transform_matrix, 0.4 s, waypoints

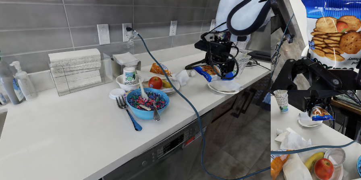R 498 -9 97, -2 -14 -99, 97 -24 1, 81. Camera 194 667 367, 73 -46 -50, -54 -84 0
matrix: 0.244 0.970 -0.023 0.498 0.960 -0.245 -0.137 -0.009 -0.138 0.011 -0.990 0.097; gripper: 0.081

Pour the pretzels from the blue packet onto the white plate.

matrix: 0.277 0.960 -0.032 0.510 0.953 -0.279 -0.117 -0.007 -0.121 0.001 -0.993 0.086; gripper: 0.062
